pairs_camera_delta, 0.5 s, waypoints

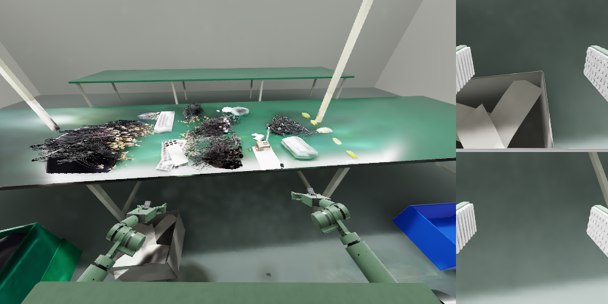R 435 254 898, 2 9 100, 100 3 -2, 85. L -420 317 889, -1 6 100, 100 4 1, 85. Base. Camera 648, 0 -79 -62

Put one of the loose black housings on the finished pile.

L: position x=+12 y=-10 z=-5 rotation rx=-1.7 ry=-0.6 rz=-0.8 | base forward=+0 left=+0 turn_left=+0.0
